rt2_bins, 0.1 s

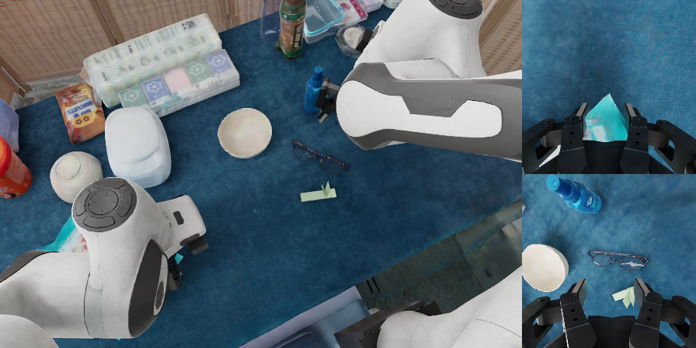R 417 -289 174, 15 16 -98, -68 -70 -22, 55. L 328 101 85, -2 0 -100, -100 -6 2, 39. Camera 136 4 836, 35 -16 -92, -42 -91 0

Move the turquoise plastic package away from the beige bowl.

0 133 136 124 129 126 129 100 128 128 123 128 128 128 255
